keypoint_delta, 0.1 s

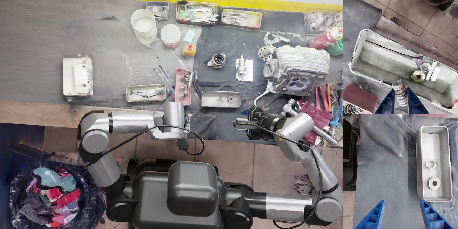R 280 1270 35, -40 91 14, 3 -14 99, 44. L 2 1330 31, 1 100 0, -89 1 -45, 14. Camera 1403, 0 100 5, 100 0 0

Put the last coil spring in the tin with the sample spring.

R500500500500501496500499505 L502495541529501504499499499
